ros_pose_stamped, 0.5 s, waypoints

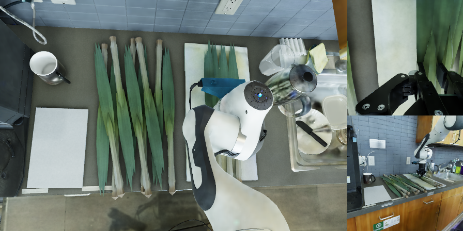R 577 -127 185, -2 1 -100, -16 -99 -1, 23. Camera 489 141 998, 15 -16 -97, -16 -98 14
pose: {position: {x: 0.5771, y: -0.1269, z: 0.1854}, orientation: {x: -0.997, y: 0.080, z: 0.010, w: 0.005}}
gripper: {position: 0.0229}

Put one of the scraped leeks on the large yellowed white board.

pose: {position: {x: 0.5861, y: -0.1285, z: 0.1850}, orientation: {x: -0.997, y: 0.080, z: -0.002, w: 0.000}}
gripper: {position: 0.0001}
